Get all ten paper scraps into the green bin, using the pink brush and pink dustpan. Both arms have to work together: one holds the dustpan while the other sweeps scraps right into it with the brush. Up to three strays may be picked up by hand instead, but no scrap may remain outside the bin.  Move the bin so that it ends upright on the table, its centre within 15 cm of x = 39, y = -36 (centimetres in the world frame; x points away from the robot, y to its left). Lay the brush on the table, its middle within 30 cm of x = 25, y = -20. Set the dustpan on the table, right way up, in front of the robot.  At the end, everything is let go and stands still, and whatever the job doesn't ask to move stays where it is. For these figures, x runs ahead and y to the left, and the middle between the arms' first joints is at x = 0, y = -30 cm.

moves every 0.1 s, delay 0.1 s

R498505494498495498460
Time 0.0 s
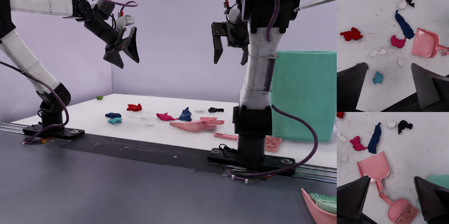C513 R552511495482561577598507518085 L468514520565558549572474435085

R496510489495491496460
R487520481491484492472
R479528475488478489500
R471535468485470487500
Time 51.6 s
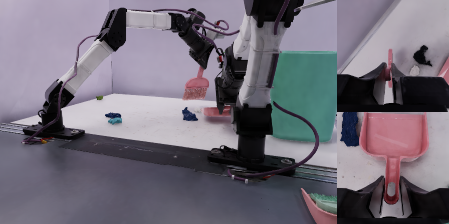C513 R552554496498560580600501502025 L542521564561557555540537416008

R501501500
R501502502501500500490
R500506503
R500511503502500500490
R500515500
R500515498 L501499500
R500510500501500500490 L503503499501500499493
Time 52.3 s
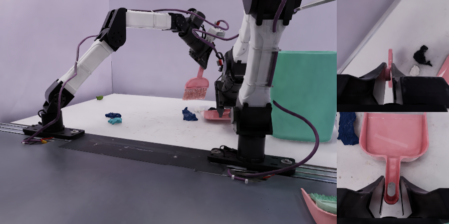C513 R552558496498560580600501502025 L542521564561557555540537416008

R501505502 L506506498502499498493
R501504501 L509516493
R500505499 L513516490503499497493
R500504498 L516510486503499495493
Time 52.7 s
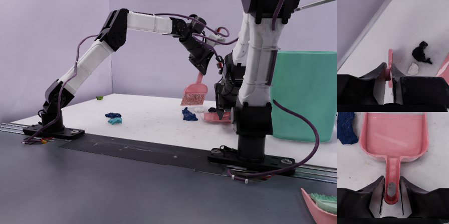C513 R552559496498559581600501502025 L542529563559560554539537416008

R500504498 L515505484503498495493
R500503498 L517502476502497497494
R500503499 L521498467501497497494
R500503499 L531492456500500496494
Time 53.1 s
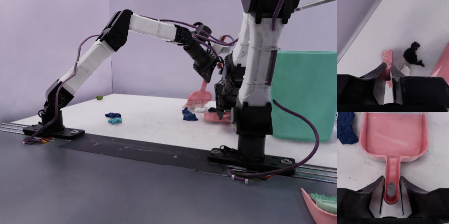C513 R552559496498558581600501502025 L546534557558560555539539417008

R500503499 L540491446498504495494
R500503498 L536490444495517494494
R500503498 L525490445492528495494
R500503498 L506493453489534497494
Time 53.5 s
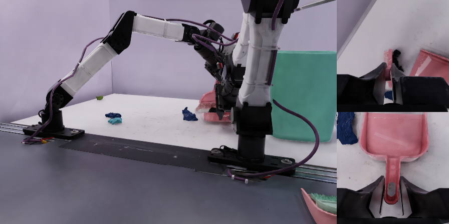C513 R552559496498558581600501502025 L558534541565558549533537413008

R500502498 L495485458489537496494
R500502498 L491475460486531495494
R500502498 L491476459484525495494
R500502498 L495478461483517497494
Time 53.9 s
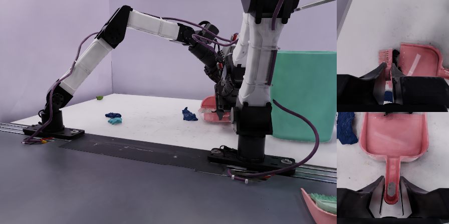C513 R552559496498558581600501502025 L557535532575561525509527404008

R500502498 L494483464482511499494
R500502498 L492485467481507501494
R500502498 L491481468480504501494
R500502498 L490467473483503502494
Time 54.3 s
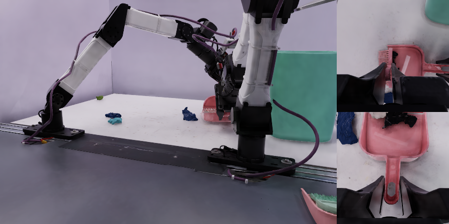C513 R552559496498558581600501502025 L557534526578562511501517401008

R500502499 L488456478487502504494
R500502499 L482442488493499500494
R500502498 L478442496498495496494
R500502499 L460466501501491499494
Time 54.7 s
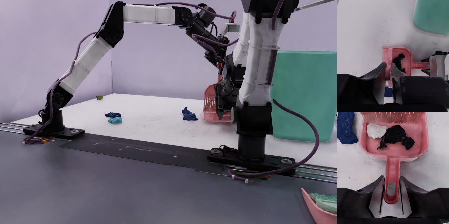C513 R552560496498558581600501502025 L556521522579562505501507400008

R500502499 L447470504503488499494
L432466509506484498494
L425467515508481498494
L429468519510481496494
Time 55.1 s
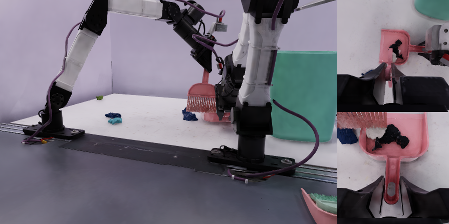C513 R552560496498558581600501502025 L539520520573568512510507401008

L434469519510482496494
L451471516509486494494
L465475512507489494494
L483478510506493494494
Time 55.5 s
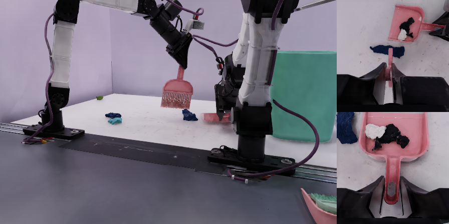C513 R552560496498558581600501502025 L518517522568569526524513404008

L494481508505496494493
L499482508504497494493
L500482507503498494493
L500482506503498494493
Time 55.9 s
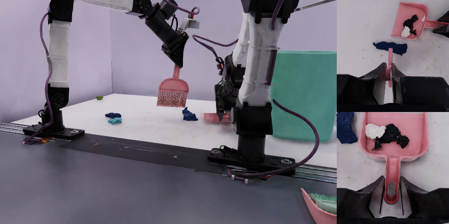C513 R552560496498559581600501502025 L515517522567568529526514405008

L500481506503498494493
L500482505503498495493
L499485503503499495493
L500490502502500497493
